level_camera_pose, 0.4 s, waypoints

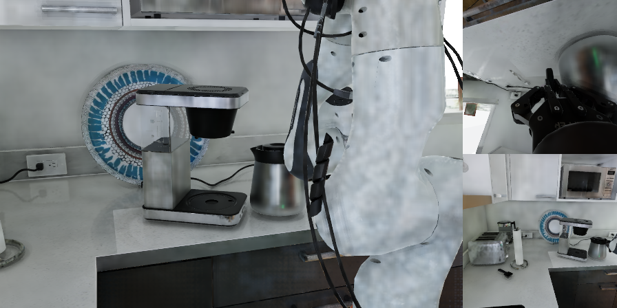R 234 356 1155, 3 72 69, -100 8 -3, 18. Camera 464, 0 25 97, 100 0 0
R558589539503572569400508497018

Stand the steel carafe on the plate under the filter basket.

R559579530496565576401506489000
